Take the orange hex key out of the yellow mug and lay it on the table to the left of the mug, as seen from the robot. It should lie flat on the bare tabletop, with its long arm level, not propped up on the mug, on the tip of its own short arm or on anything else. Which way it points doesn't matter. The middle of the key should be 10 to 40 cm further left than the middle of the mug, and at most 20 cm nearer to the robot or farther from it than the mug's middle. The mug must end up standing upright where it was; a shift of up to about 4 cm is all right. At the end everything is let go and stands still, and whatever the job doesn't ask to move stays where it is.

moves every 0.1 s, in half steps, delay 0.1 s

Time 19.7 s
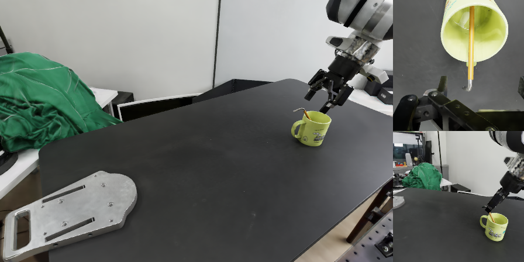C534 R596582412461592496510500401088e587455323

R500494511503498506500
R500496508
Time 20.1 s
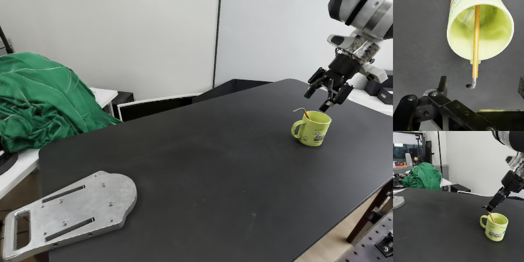C534 R596581414458591497511501401088e587455324

hold
hold
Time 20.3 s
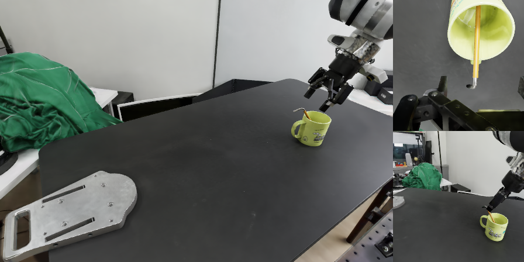C534 R596582414458591497511502401088e588456324

hold
hold
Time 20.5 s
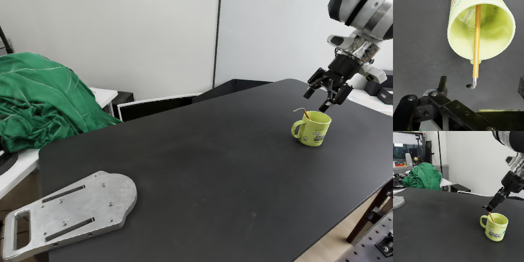C534 R596582414458591497511501401088e588456324

hold
R491514503499508499500
R483530505500514497500
R480540505500516497500
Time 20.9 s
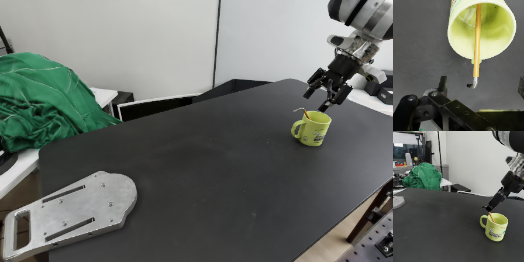C534 R595582414457590497510502401088e587456325

R482546501500516494500
R490534498499512493460
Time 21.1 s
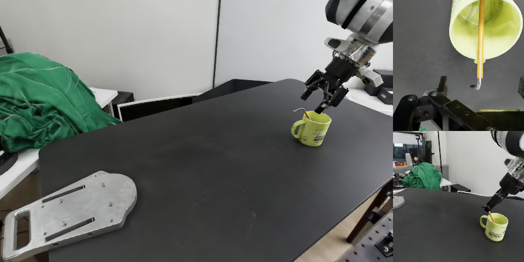C534 R594584415457590498508502400088e587457326

R496522499499510493460
R500508500500508494460
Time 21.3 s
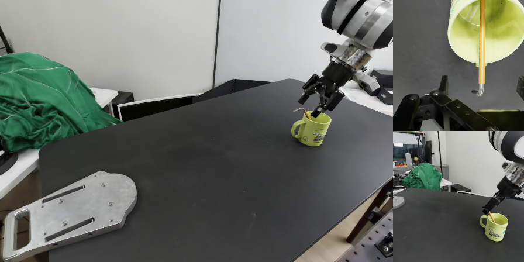C534 R593587414457590498507501400080e586458327

R501502501500508494460
R503502500500508494460
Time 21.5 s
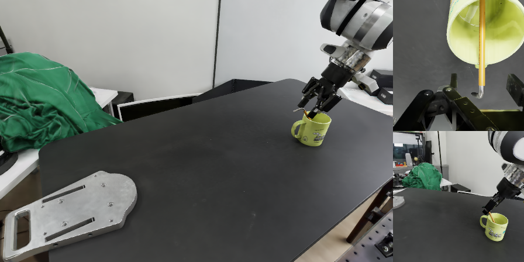C534 R592588414457590498507501400059e586458327

R503502500500508494460
R500502497500506494460
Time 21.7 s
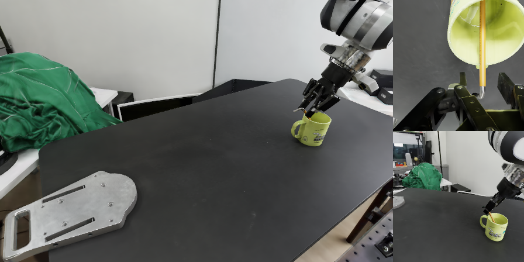C534 R593588415458591499505501400039e586458327

R497500494500504497466
R497498494500502497476
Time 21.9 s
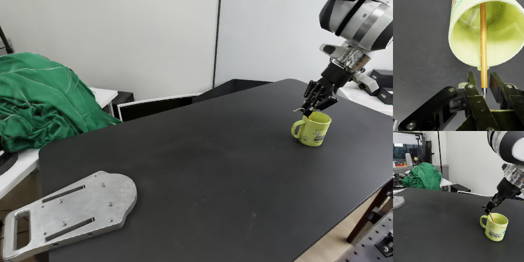C534 R593588415459591500504501400019e585458327

R500496494500500500486
R500494494500500500492
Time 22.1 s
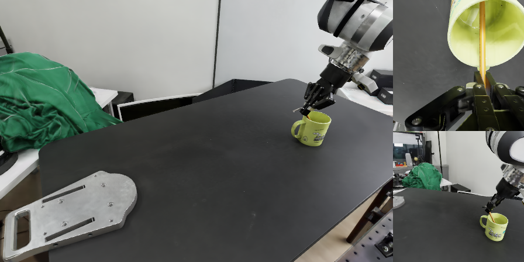C534 R593589415459591500503501400008e585458327

R500494494500500500492
R501494496500500500492
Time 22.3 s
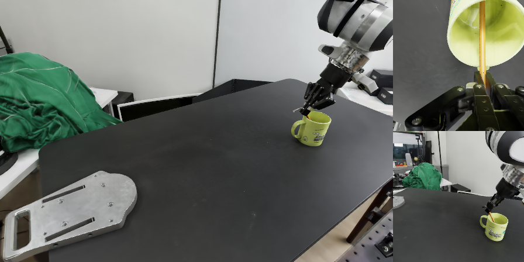C534 R593589415459591500503501400008e585458326

R501496496
R501496499
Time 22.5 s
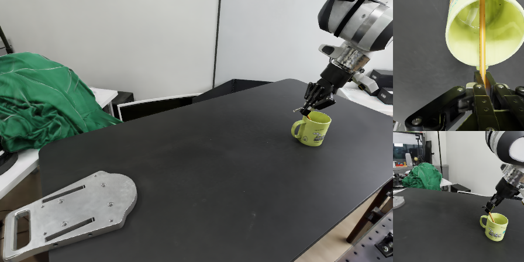C534 R592588415459591500503501400008e585457326

hold
hold
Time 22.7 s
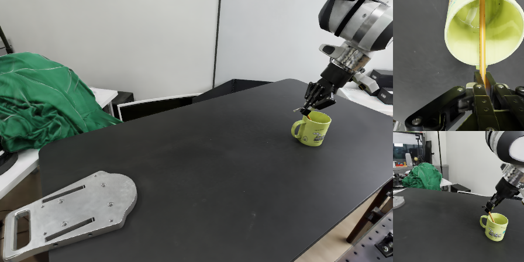C534 R592588414459591500502501400008e585457326

R497484500
R494470500
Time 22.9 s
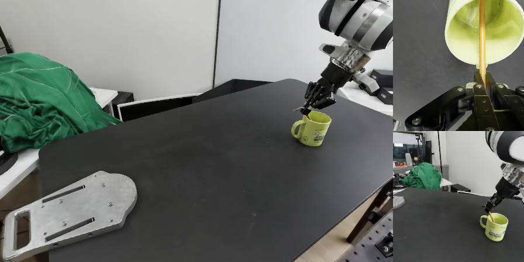C534 R592588414459591500502501400008e585457326

R484440498
R477414497
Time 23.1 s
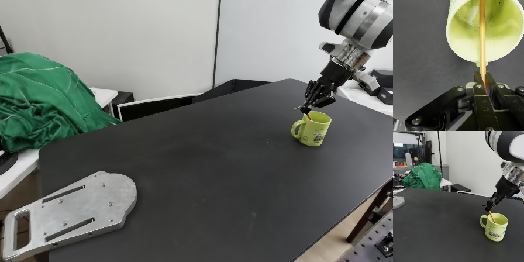C534 R592586415460592500503501400008e585456325

R469390494
R465376489
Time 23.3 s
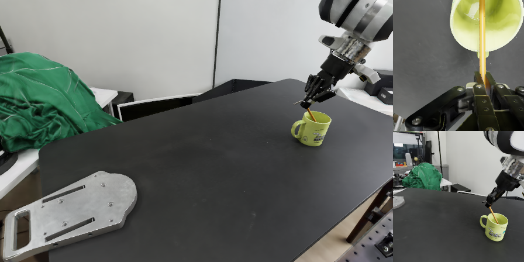C534 R591580416461592501502502400008e586454322

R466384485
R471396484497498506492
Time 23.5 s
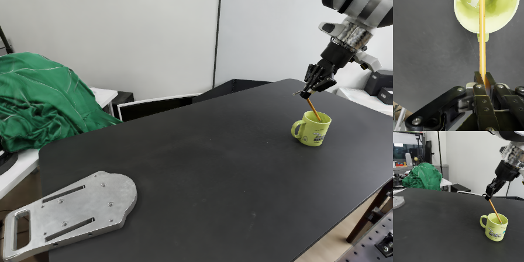C534 R588571416461592502502503400005e587450317

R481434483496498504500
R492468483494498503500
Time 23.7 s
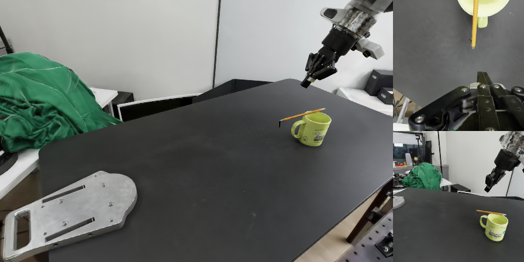C534 R586563416460592503502504400000e589448313

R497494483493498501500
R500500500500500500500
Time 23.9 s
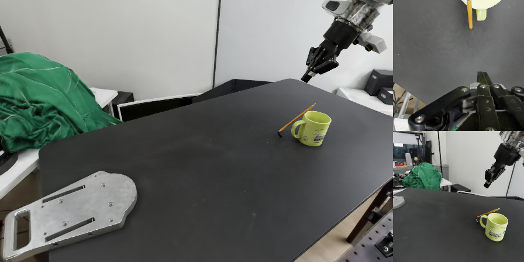C534 R585560416459591503502504400000e590446310

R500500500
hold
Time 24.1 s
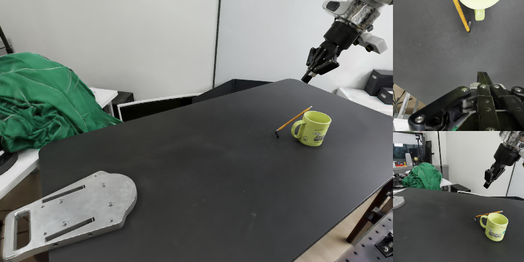C534 R585560415459591502502504400000e590446310

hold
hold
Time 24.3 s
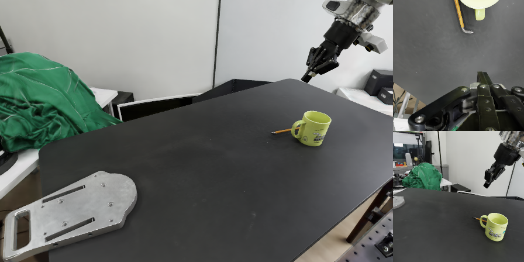C534 R585560415459591503502504400000e590446310

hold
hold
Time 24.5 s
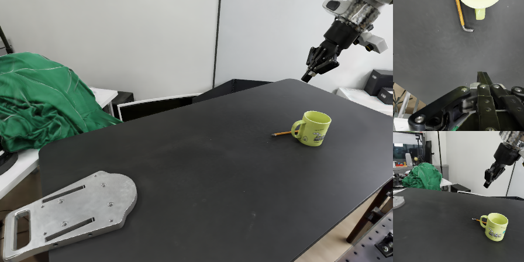C534 R585560415459591503502504400000e590446310

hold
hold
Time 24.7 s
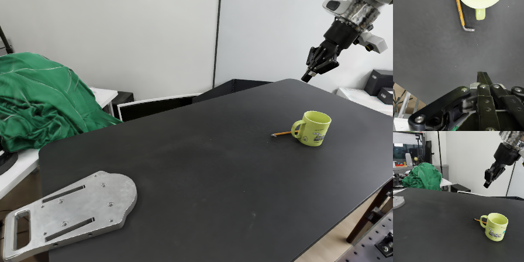C534 R585560415459591503502504400000e590446310

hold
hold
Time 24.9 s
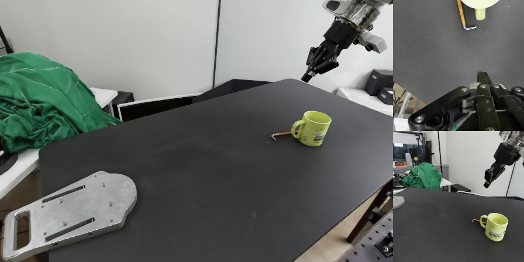C534 R585560415459591503502504400000e590446310

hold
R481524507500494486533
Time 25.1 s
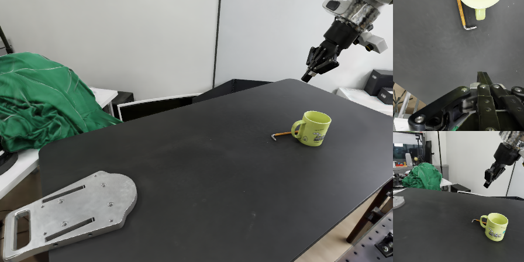C534 R585560415459591503502504400000e590446310

R463546513502490473533
R463546513502490473531
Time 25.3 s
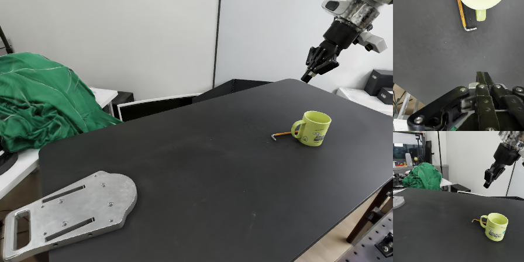C534 R584561416463593503504505400012e589446310

R460566516502488468521
R470584518501486463511
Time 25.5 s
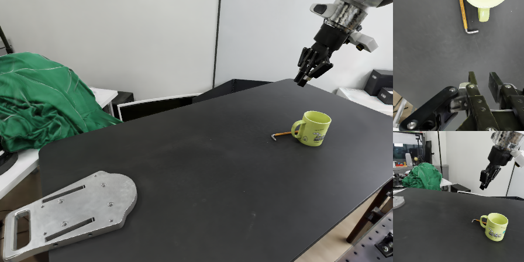C534 R580564416470595503508506400031e586447311

R486576517501490469500
R490586515501488466500
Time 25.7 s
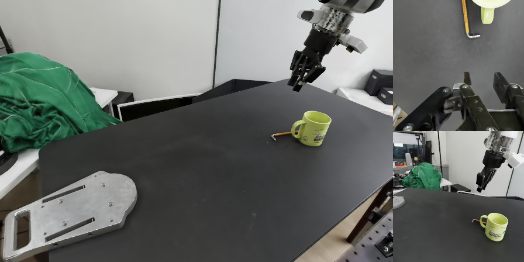C534 R578568417476597503511506401034e584448312

R494594517502488462500
R498580516502490468500
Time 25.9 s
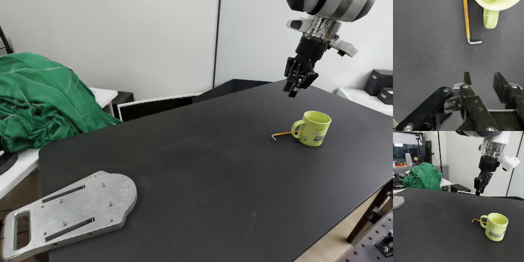C534 R577573417484599503515505401033e580450314

R498588516502488465500
R501594516502486462500
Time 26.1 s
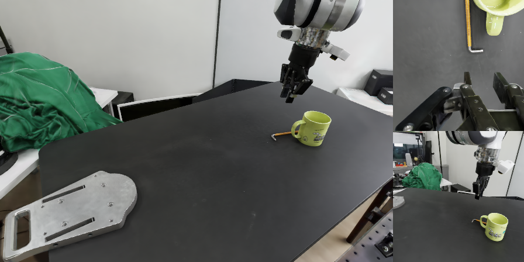C534 R576579418492600504518505402033e577452316

R505580514501490466500
R505588514499492473500
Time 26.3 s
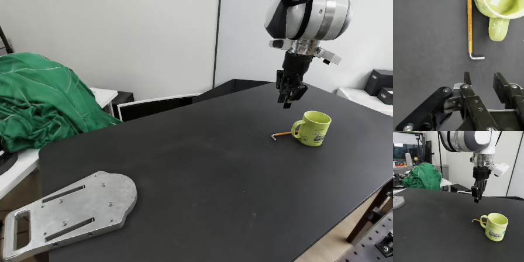C534 R576584418501600505522504403033e573454317

R511586517500496480500
R515582521500498483500
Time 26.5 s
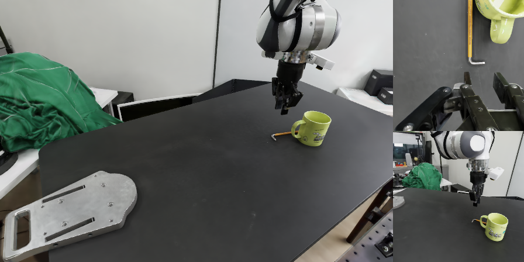C534 R575590418507600505525503403033e569457319

R515574521500498486500
R511566520499498490500
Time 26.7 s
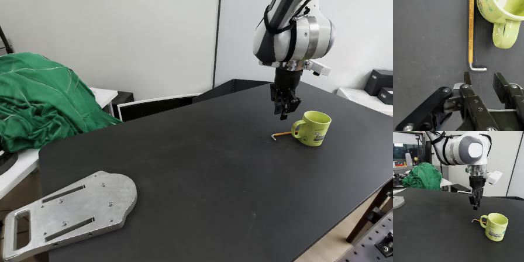C534 R576595418510599505526503403033e567460321

R508556520499500493500
R507550519
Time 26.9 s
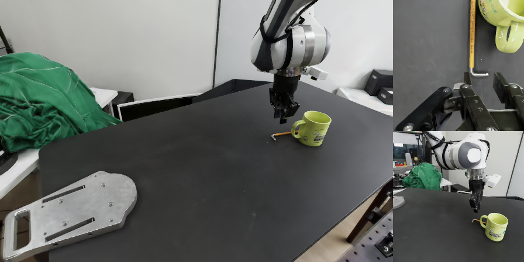C534 R576598418512599506527502404033e565462323

R508544517
R508540517
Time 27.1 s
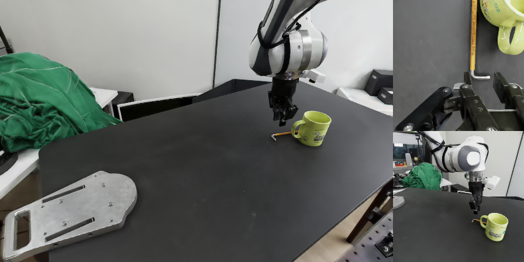C534 R577601419514599506527502404033e564464324

R507540516
R507538516
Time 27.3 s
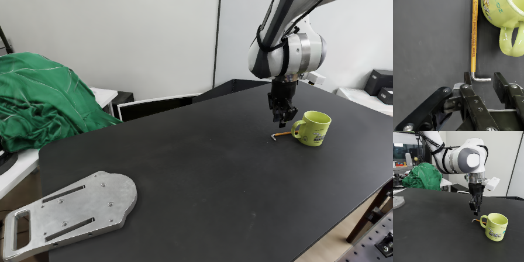C534 R577602419514599506527502404033e564465325

R505540514
R505534514
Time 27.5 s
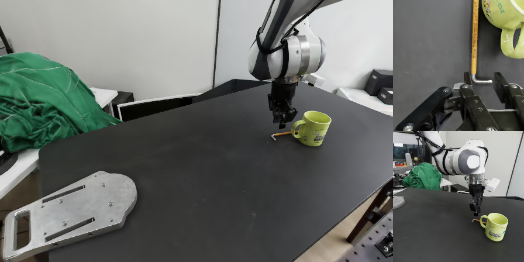C534 R577604419515599506527502404033e563466325

R504530513
R503524514
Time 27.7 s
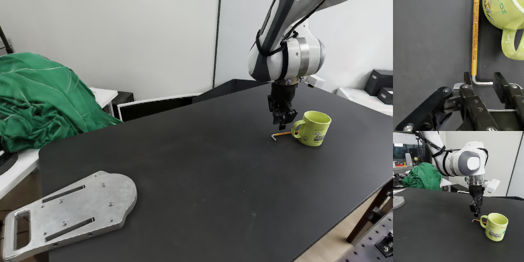C534 R578605419515599506527502404033e563466326

R501522513
R501522513
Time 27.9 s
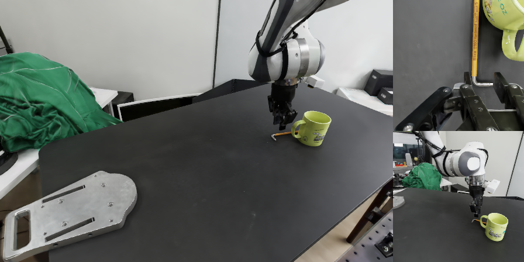C534 R578605419515599506528502404033e563467326

R501522513
R501520510
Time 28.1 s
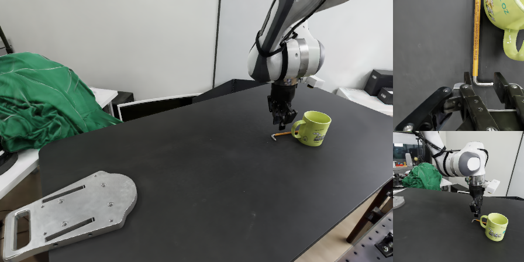C534 R578605420515599506527502404033e564467327

R501514507
R499508504
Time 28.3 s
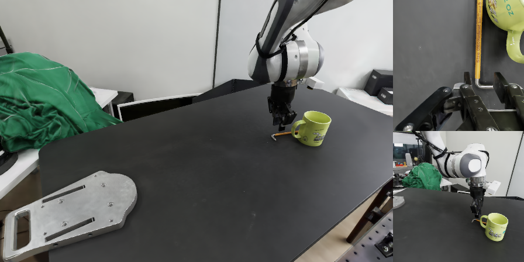C534 R578607421514599506527502404033e564468328

hold
R496498499
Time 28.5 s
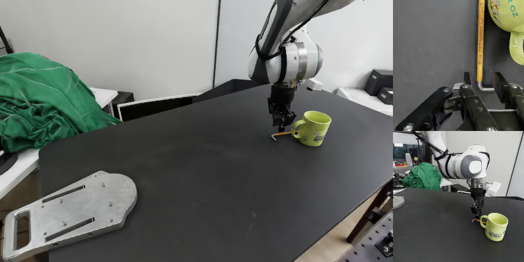C534 R578608421514599505526502403033e564469329

R499496496
R500496494
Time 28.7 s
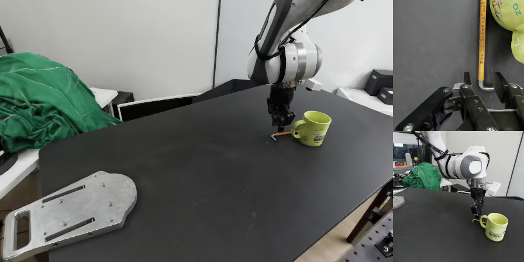C534 R578608422514599506526502403033e564469329

R500496494
R500496494
R500496494
R500496494
R500496494
R500496494
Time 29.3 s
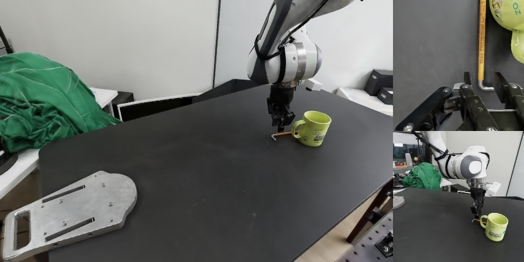C534 R578608421514599505526501403033e564469329

R500496497
R500494497
R503514494500498503500
R507534493
R510542493
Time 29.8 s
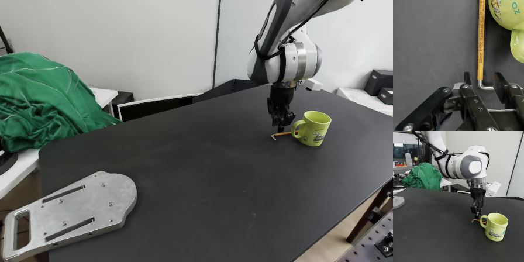C534 R578608421514599505526501403033e564469329

R511546497
R510538504
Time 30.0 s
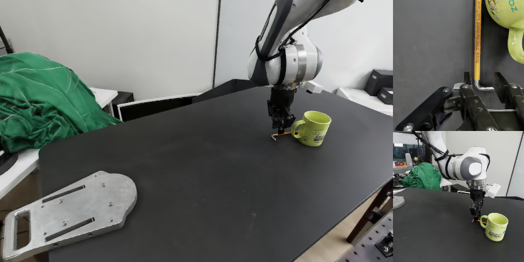C534 R578610419513599503525500403033e564470330

R508530509506496500500
R505522511506496500500
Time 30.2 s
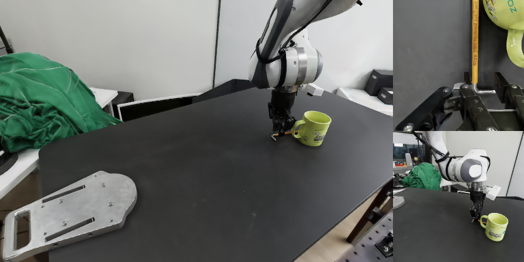C534 R578612419513599503525499403033e565470330

R503518511506496500500
R503516511506496500467
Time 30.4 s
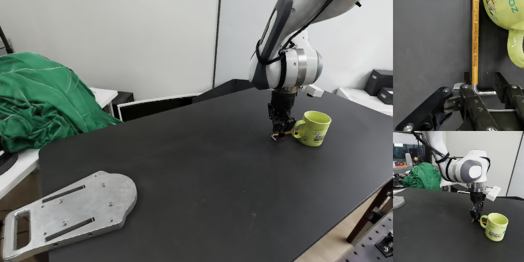C534 R578612419512599503525499403033e565471331

R503516511504496499467
R506516509504496499470
